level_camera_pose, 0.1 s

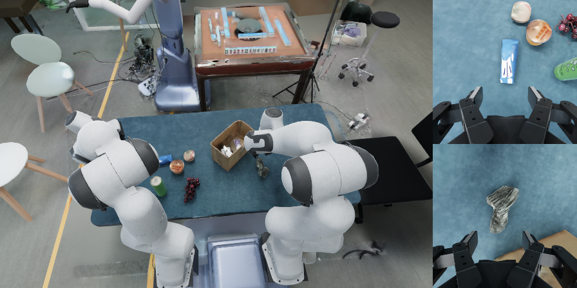R 218 1029 622, 1 100 0, -93 1 -37, 65. L -462 961 622, 35 92 16, 42 0 -91, 65. Camera 1169, -2 83 56, 100 2 0
R555757405501600500407501463065 L385740406535592516542500409065

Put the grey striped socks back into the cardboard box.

R554758408499600499407499463065 L385740405535592516542500409065
